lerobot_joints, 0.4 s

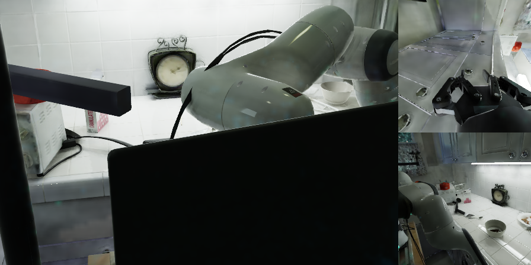R joints -57 69 -7 -90 53 94 -82, 355 -289 -119, 38 85 -37, 5 38 92, 55. Camera -701 209 648, 89 -17 -43, -19 -98 0
{"j1.pos": -56.7, "j2.pos": 68.9, "j3.pos": -6.8, "j4.pos": -89.7, "j5.pos": 53.5, "j6.pos": 94.3, "j7.pos": -82.0, "grip.pos": 65}

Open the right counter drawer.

{"j1.pos": -59.5, "j2.pos": 75.1, "j3.pos": -4.8, "j4.pos": -82.4, "j5.pos": 54.4, "j6.pos": 90.4, "j7.pos": -82.0, "grip.pos": 66}
